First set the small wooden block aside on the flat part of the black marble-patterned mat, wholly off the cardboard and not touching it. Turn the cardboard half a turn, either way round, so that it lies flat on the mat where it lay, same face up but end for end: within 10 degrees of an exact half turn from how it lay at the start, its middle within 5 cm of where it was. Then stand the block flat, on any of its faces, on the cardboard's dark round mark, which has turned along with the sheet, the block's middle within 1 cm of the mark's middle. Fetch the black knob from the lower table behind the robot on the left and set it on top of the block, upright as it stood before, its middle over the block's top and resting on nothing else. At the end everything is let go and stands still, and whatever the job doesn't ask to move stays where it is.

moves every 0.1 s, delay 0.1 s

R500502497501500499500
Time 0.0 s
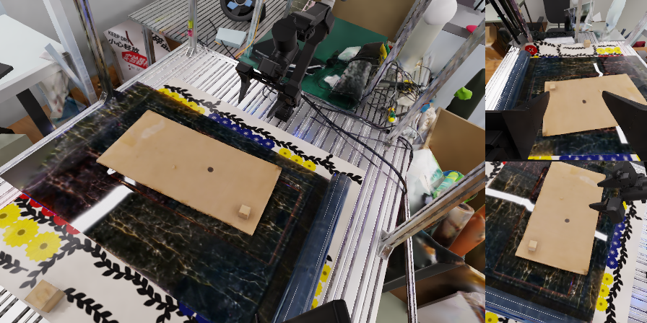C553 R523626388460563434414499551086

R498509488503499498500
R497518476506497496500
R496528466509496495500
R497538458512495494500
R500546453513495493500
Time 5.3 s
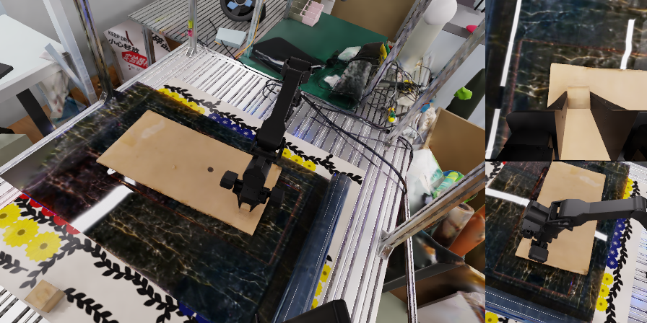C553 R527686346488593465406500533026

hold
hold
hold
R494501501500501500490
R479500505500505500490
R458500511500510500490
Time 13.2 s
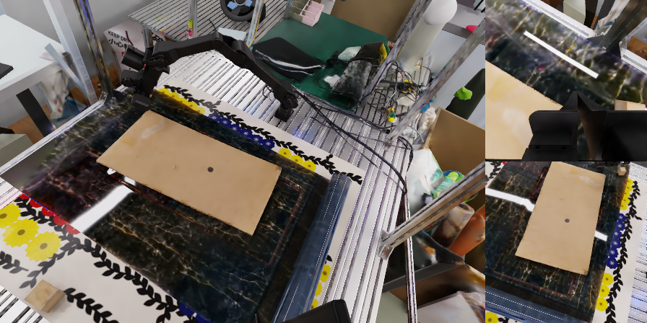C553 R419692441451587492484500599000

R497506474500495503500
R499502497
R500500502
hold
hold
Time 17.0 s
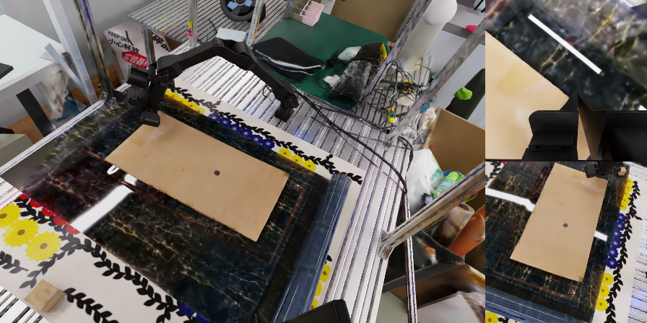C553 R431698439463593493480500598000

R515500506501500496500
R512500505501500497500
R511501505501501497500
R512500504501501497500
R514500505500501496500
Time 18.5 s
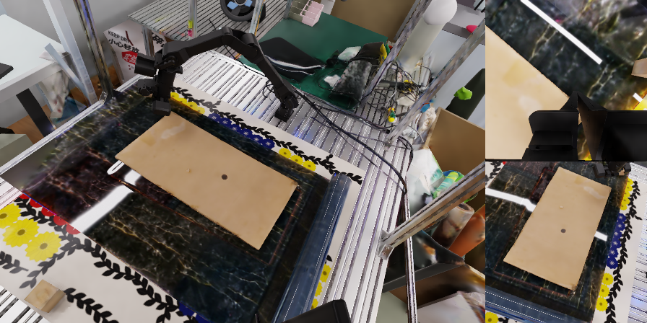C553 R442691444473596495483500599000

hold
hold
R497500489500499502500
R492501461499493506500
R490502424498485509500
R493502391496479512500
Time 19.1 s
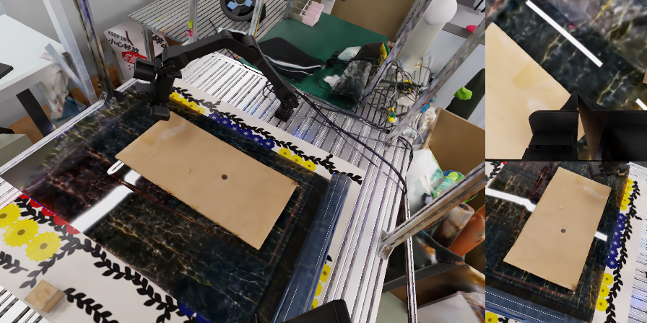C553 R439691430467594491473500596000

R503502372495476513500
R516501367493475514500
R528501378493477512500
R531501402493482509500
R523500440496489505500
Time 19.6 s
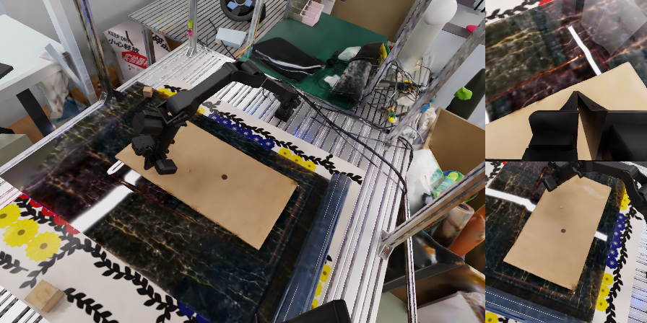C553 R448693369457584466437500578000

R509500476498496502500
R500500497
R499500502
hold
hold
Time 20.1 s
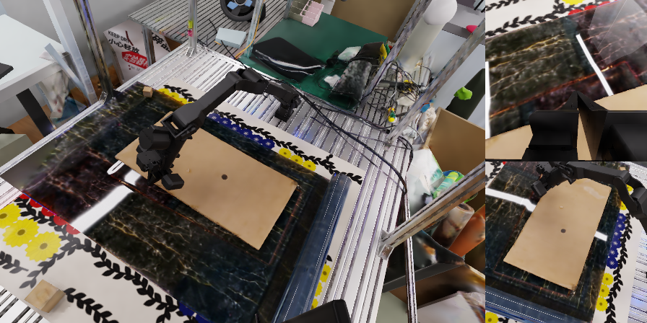C553 R450693363457582463435500576000

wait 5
R500503500
R499505501
R500505500
R500504500
R500503500
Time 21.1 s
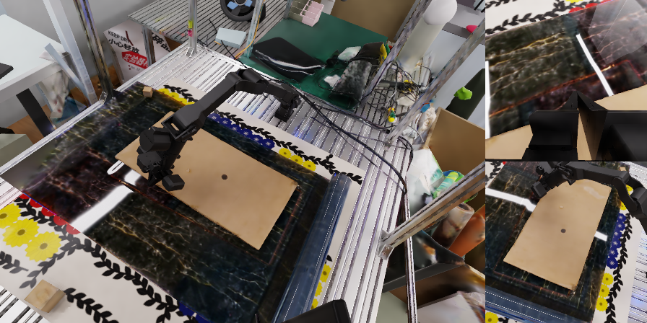C553 R450694363457582463434500576000

R500505500
R500505500
R500504500
R500503500
R500504500
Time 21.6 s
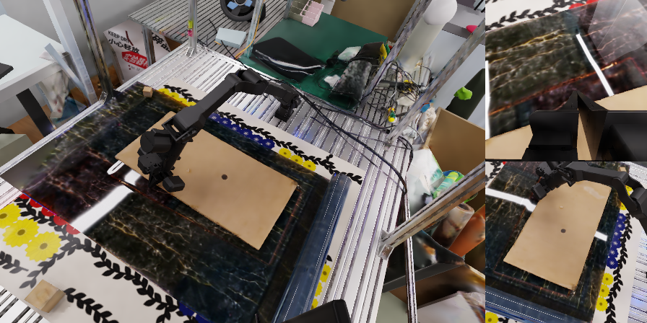C553 R450696363457582463434500576000

R500505500
R500504500
R500503500
R499504500
R500506500
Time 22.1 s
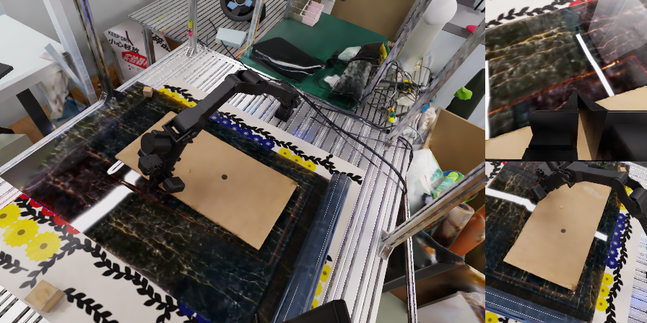C553 R450698363457582463434500576000

R500504500
R500500500
hold
hold
hold
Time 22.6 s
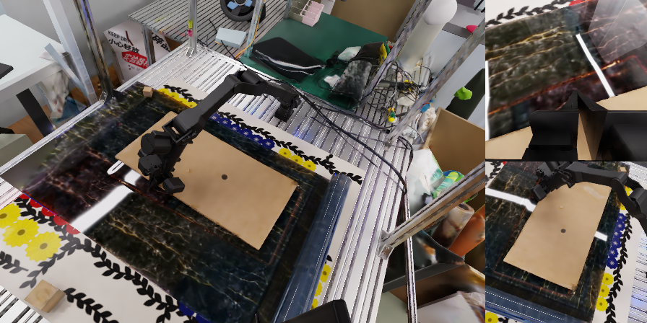C553 R450698363457582463434500576000

hold
R504500505502500497500
R507500511505501494500
R507500511505501494500
R505501512504501496500
R505501513503501497500
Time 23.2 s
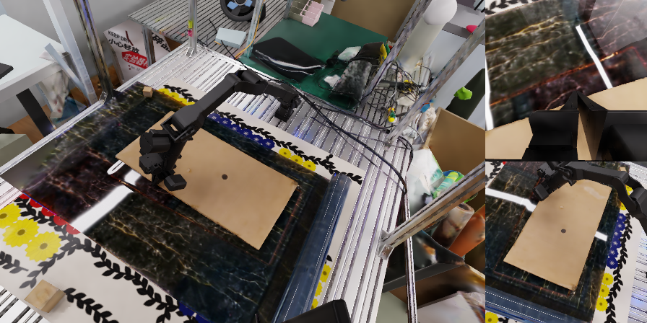C553 R453698367462587468435500576000

R506501515503501496500
R506502515503502496500
R506501515503502496500
R505500515503501497500
R505500514503501497500
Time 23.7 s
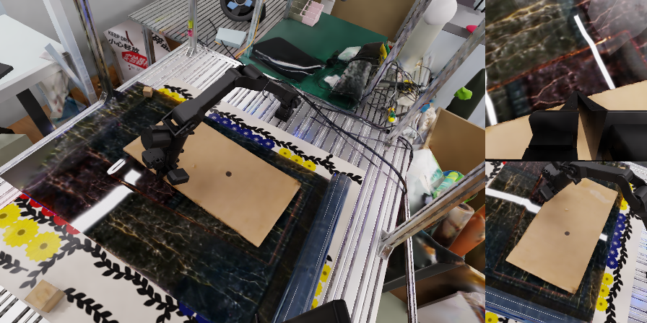C553 R455698374467591473437500578000

R505501514502501497500
R506501514502502497500
R507501514502502497500
R506500514502502497500
R507501514502501497500
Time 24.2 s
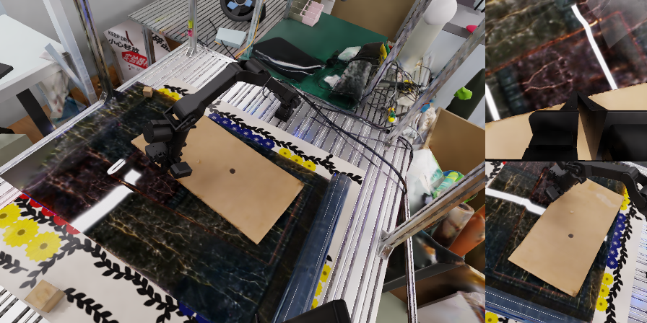C553 R458698381471593478439500579000

R507501514502501497500
R507501514502501497500
R504500510
R505500509501501498500
R506500511502502498500
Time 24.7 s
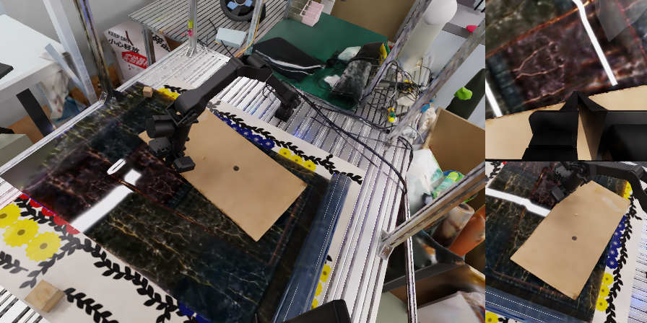C553 R461698387474595481441500581000

R508500513502502497500
R507500515502502497500
R507500514502502497500
R507500513502501497500
R508500513502501497500
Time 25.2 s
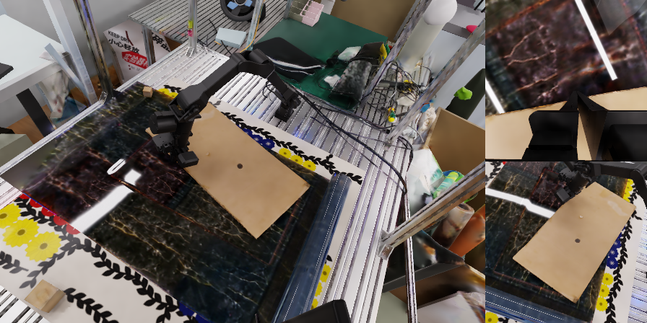C553 R464698393478596485443500582000

R506500509
R506500509501501498500
R507500511502501497500
R508500513502502497500
R508500514502502497500
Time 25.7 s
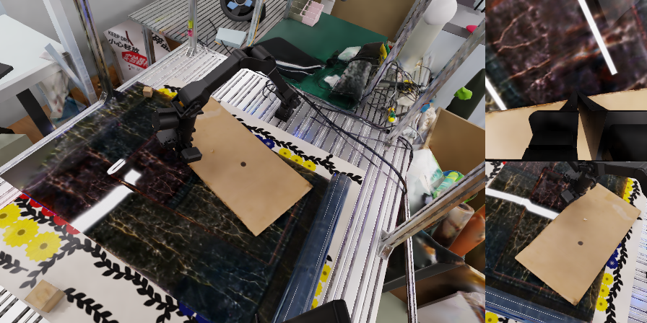C553 R468698399483598488445500584000

R508500513502502497500
R508500513502501497500
R508500513502501497500
R506500509
R506500509501501498500
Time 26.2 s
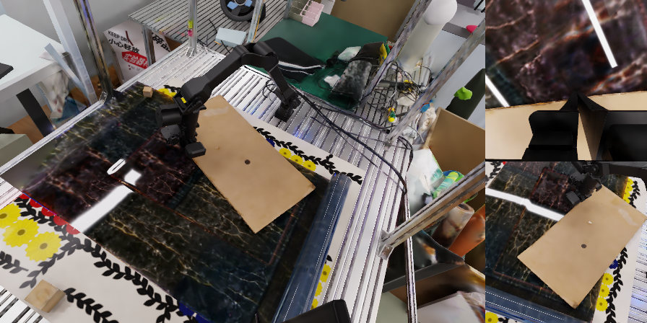C553 R472698405487599492447500585000

R508500510501501497500
R509500512501502497500
R509500512502502497500
R509500511502501497500
R508500510502501497500
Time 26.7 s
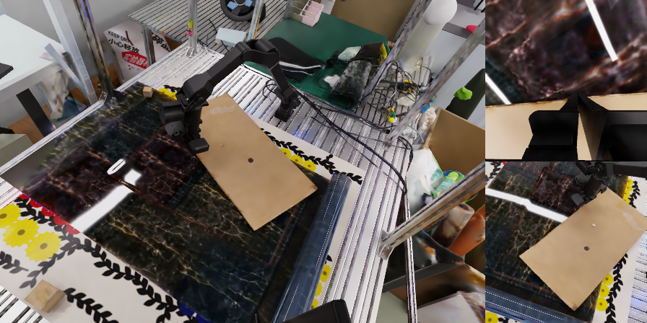C553 R476699410492600495449500586000

R507500509
R506500508501501498500
R506500506
R500484502
R495469497499500501500
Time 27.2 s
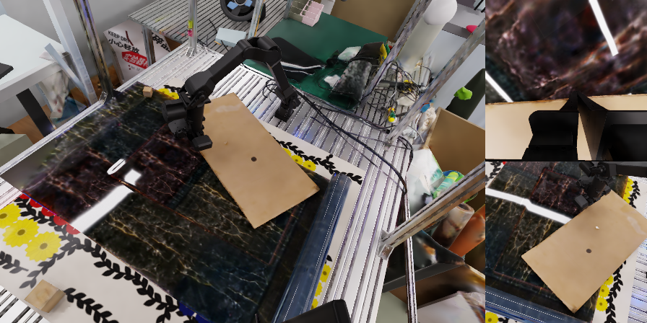C553 R478698413495600497450500587000

R494475497
R499492499
hold
hold
hold
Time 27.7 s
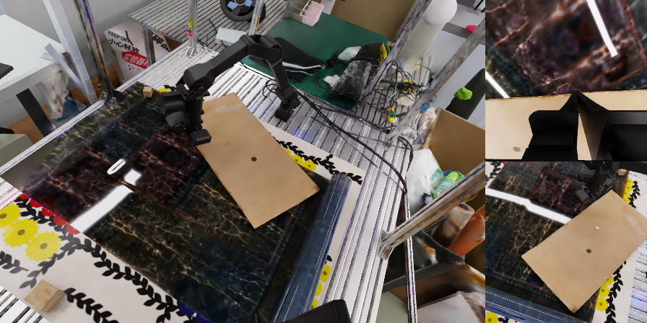C553 R477691413494600496450500587000

hold
R502500497
R509500488500497500500
R519500477500492500500
R531500466501487499500
R542501458501484499500
R552501453501482499500
R562501453501479499500
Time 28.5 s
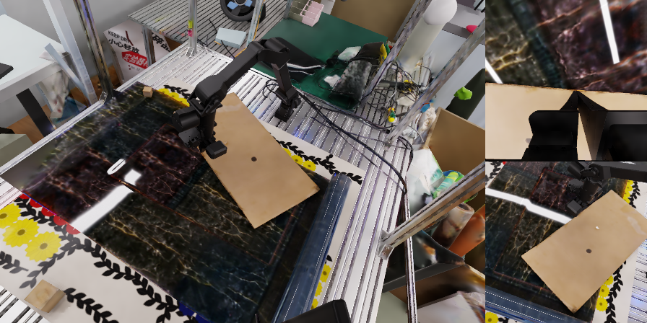C553 R494692395496600496432500573000

R571500454501476499500
R579501458502475499500
R585502464502474499500
R589502473502473499500
R591502483502473499500
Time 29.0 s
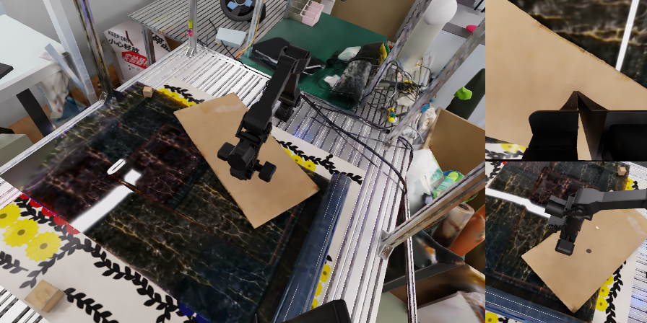C553 R534692375499600499407500537000

R589501491502474499500
R586501499502475499500
R579502507502476500500
R572502513502477500500
R562501517502480500500
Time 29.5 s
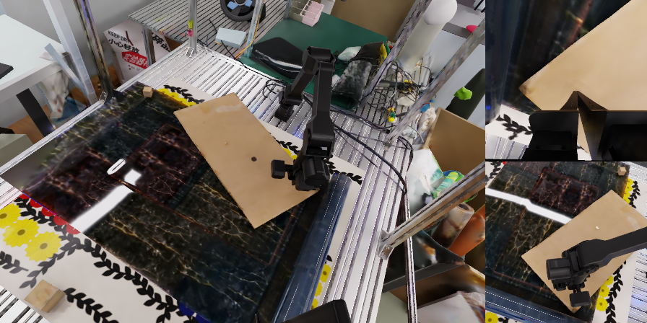C553 R576693376500600502400500493000

R552500517501483500500
R541501516501486500500
R529501513501490500500
R517500508500494500500
R506499503
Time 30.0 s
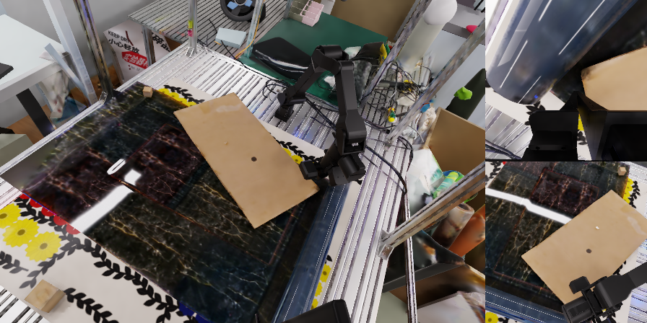C553 R594694383499600504404500471000

hold
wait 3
R500501500
R500504500
R500505500
R500504500
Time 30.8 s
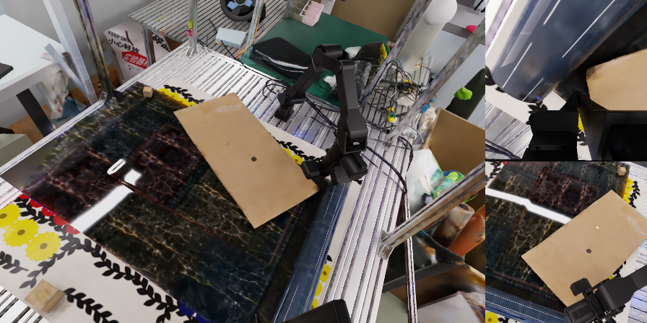C553 R595694383499600503404500471000

R500504500
R500504500
R500506500
R500504500
R500504500
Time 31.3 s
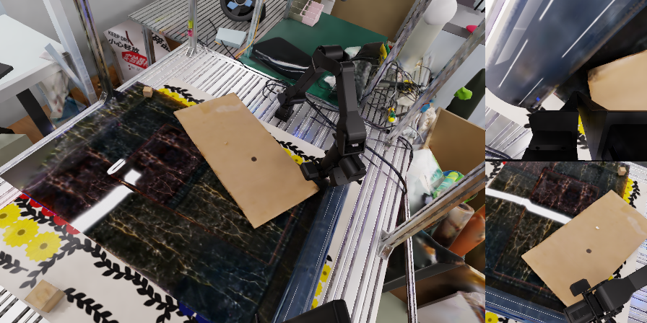C553 R595696383499600503404500471000

R500504500
R500505500
R500504500
R500504500
R500505500
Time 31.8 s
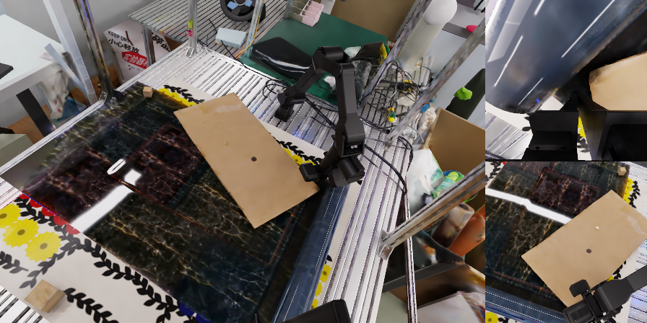C553 R595698383499600503404500471000

R500505500
R500503500
R500504500
R500500500
R500500500
R500500499
R500499500
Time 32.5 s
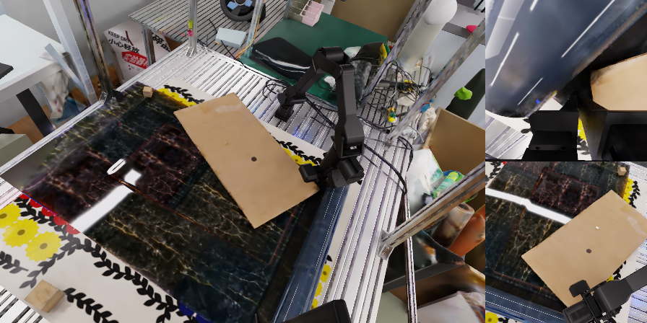C553 R595699383499600504404500471000

hold
R495499496499502500500
R490498493499504500500
R487498491500505500500
R493499494500503500500
R493500494500503500500
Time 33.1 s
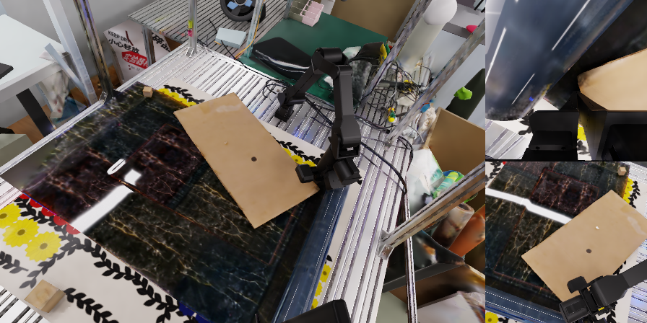C553 R591698380499600503403500476000

R490500493500503500500
R488500490500504500500
R488500491500504500500
R488500491500505500500
R488500491500505500500
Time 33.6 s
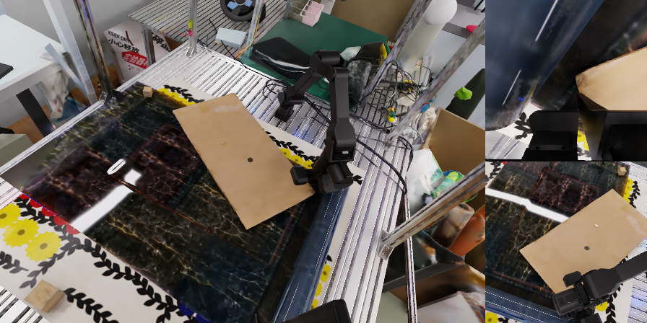C553 R585698376499600503402500482000

R488500490500504500500
R488500490500504500500
R493500494
R493500495499502499500
R490500494499503499500
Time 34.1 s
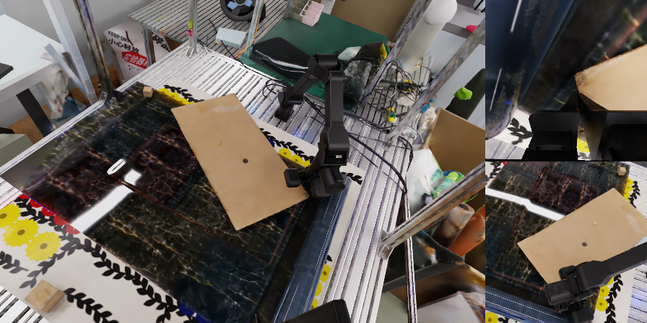C553 R581698373500600503401500488000

R487500492499504500500
R488500492499504500500
R488500492498504500500
R487499492498504500500
R486499491499504500500
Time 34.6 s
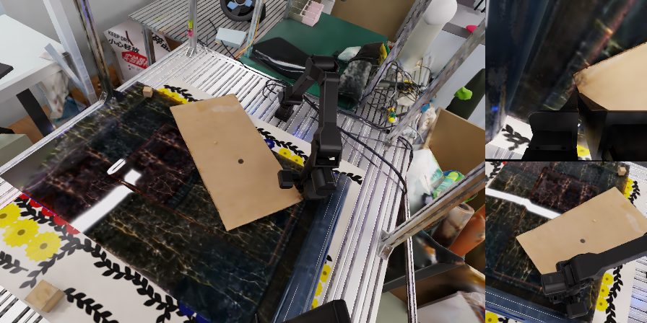C553 R575698369500600501400500495000

R487500491499504500500
R493501495
R492500496499502500500
R489500494498503500500
R486499492498504500500
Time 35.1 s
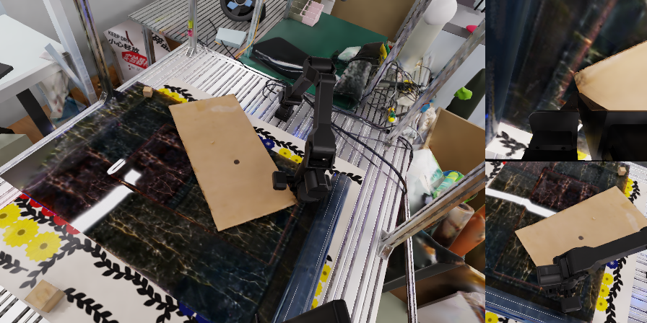C553 R569698366500600499400500501000

R487500493498504500500
R487500493498504500500
R486500493498504500500
R486500493498504500500
R486500493498504500500
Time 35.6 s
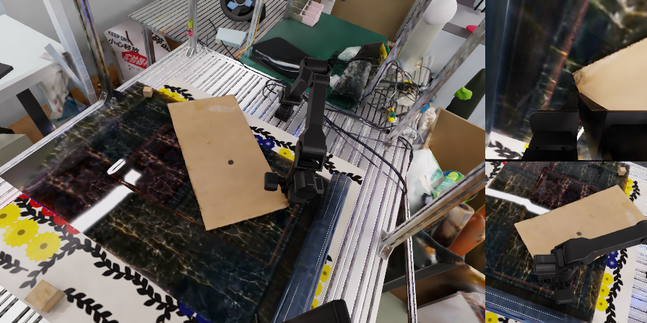C553 R562698363500600495400500507000

R492500496
R492500496499502500500
R490500495499502500500
R486500494498503500500
R485500494498504500500
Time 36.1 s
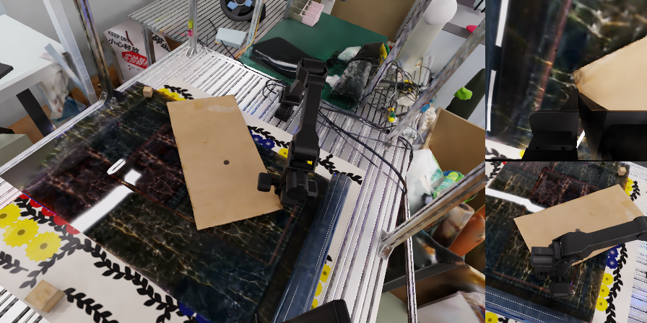C553 R557698361500600493401500512000

R486500494498504500500
R486500494498504500500
R486500495498503500500
R486500494498503500500
R491500496
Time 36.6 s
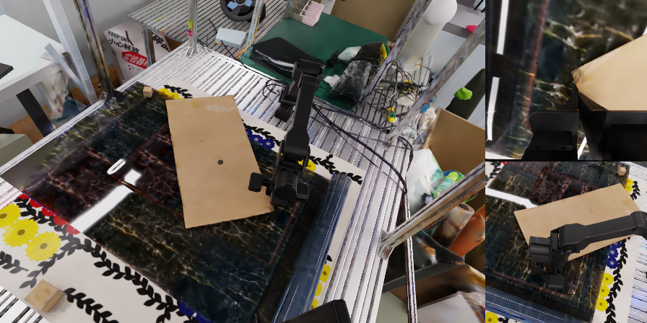C553 R550698358499599490402500518000

R491500497499502501500
R489500496498503501500
R485500495498504500500
R484500495498504500500
R485500496498503501500
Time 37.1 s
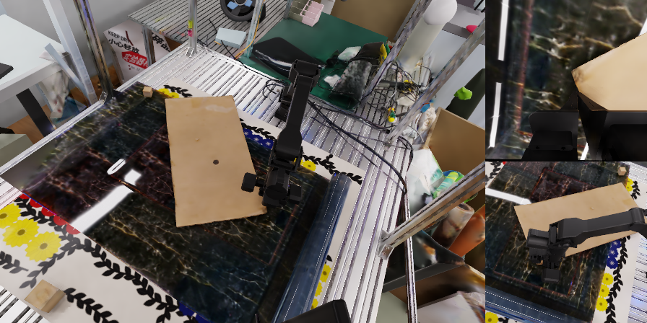C553 R544698356497599487403500523000

R485500496498503501500
R486499495498503500500
R485499495498503500500
R491500497
R491500498499502500500
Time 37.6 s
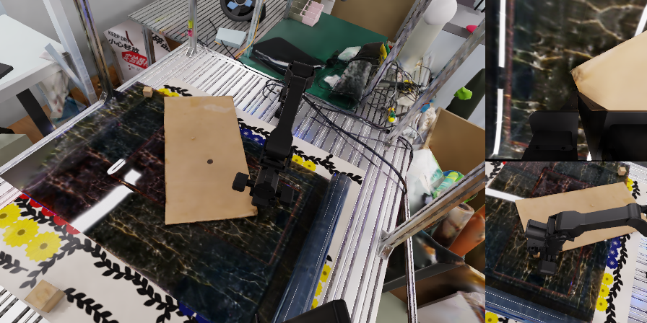C553 R537698355496599485404500528000

R488500498499503501500
R485500497498504501500
R485500497498503500500
R485500497498503500500
R485499497498503501500
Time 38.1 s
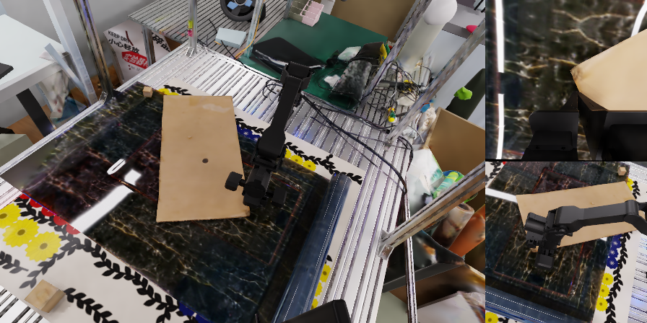C553 R531698354494598482406501533000

R485500497498503501500
R485500497498503501500
R490500498
R490500499499502500500
R488500499499503500500
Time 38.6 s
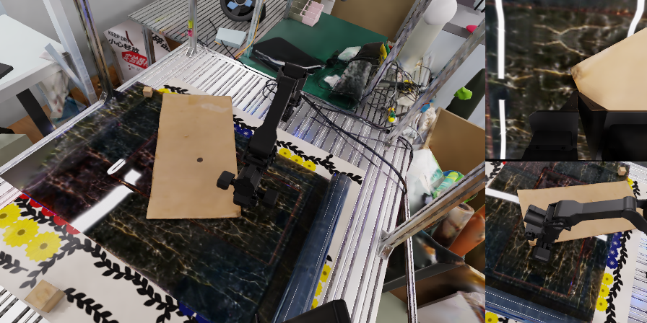C553 R525698352493598480407500537000

R485500499498503501500
R484500499498503501500
R485501499499503500500
R484500499499503501500
R485500499498503501500
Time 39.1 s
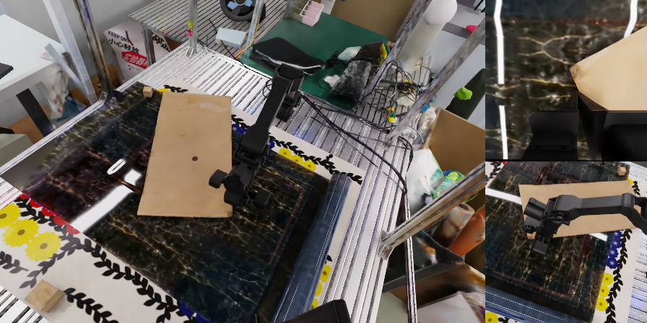C553 R517698352491597478409501542000

R485500499498503501500
R491500499
R491500500499502500500
R488500500499503500500
R484500500498503501500
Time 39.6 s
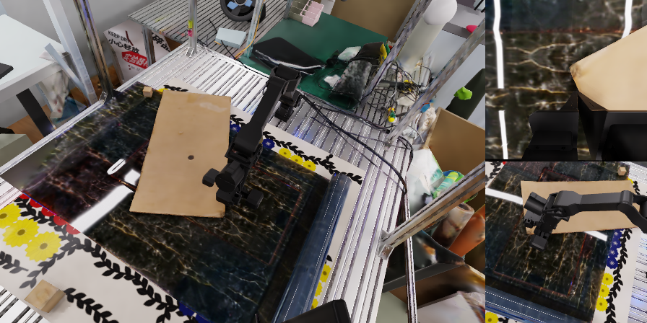C553 R511698352488596476411501546000

R484499500498503501500
R485500501499503501500
R485500501499503501500
R485500500498503501500
R484500500498503501500
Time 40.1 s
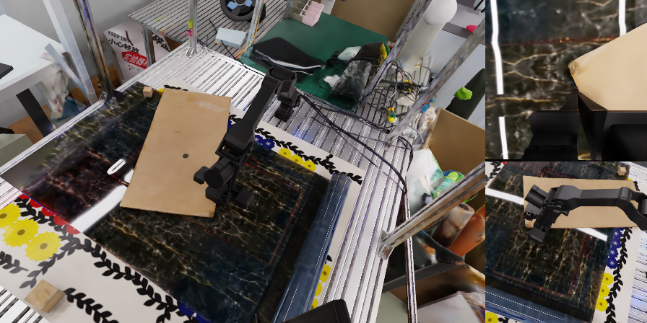C553 R504698352486596474413500550000

R490499500
R491500501499502500500
R488500501
R485500502499503501500
R485500502499503501500
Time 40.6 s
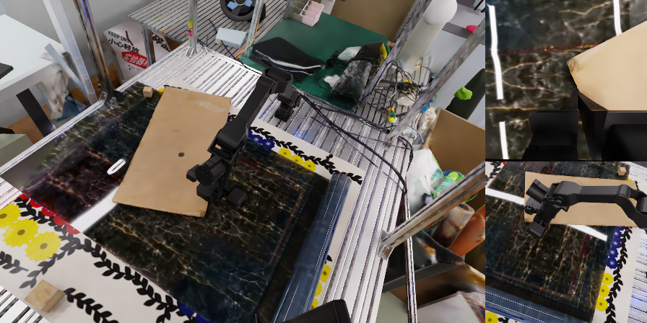C553 R497698353484595473416501554000

R486500502499503501500
R485499502498503501500
R484500502498503501500
R484501502498503501500
R491500501
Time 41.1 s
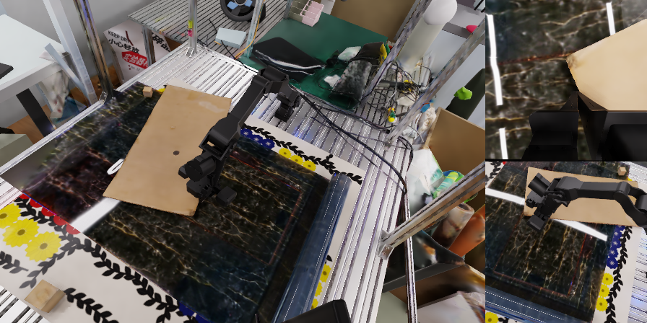C553 R490698354481594472418500558000

R491500502499502500500
R488500502499502501500
R485500503499503501500
R485500504499503501500
R485499503499503501500
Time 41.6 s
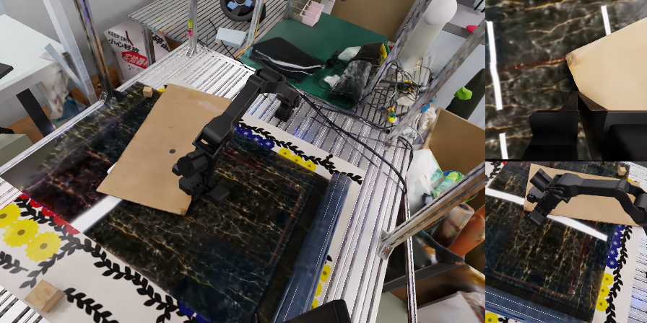C553 R485698356479593471421501561000

R485500504499503501500
R485500504499503501500
R486500504499503501500
R491500502
R491500502499501501500
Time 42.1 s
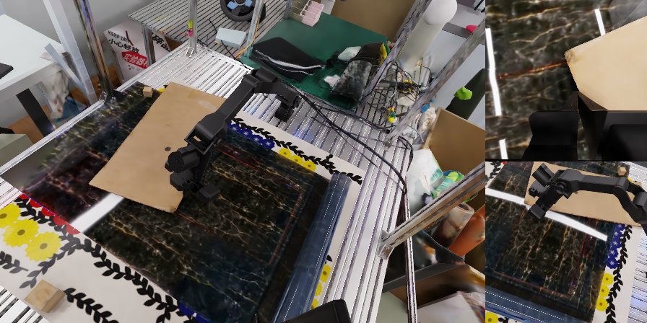C553 R478698358476592471424500565000

R488500504499502501500
R485500505499503501500
R485500506499503501500
R485500505499503501500
R486500505499503501500
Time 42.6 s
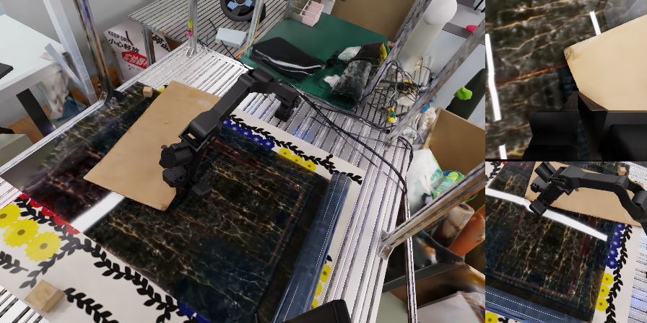C553 R472698360473592470426500568000

R486499505498503501500
R486500505498503501500
R491500503
R491500504
R489500505500502501500
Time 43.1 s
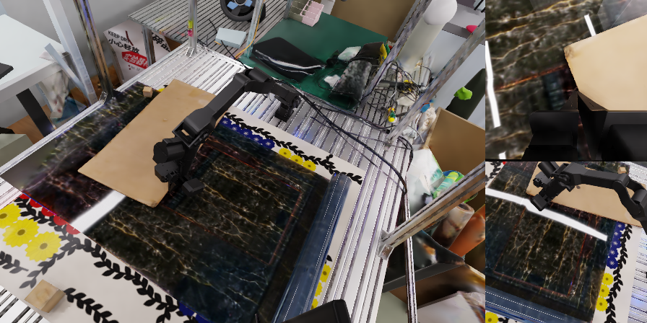C553 R466698362470591470429501571000

R486500507499503501500
R486500507499503501500
R487501506499502501500
R487500506499502501500
R489501506499502500500
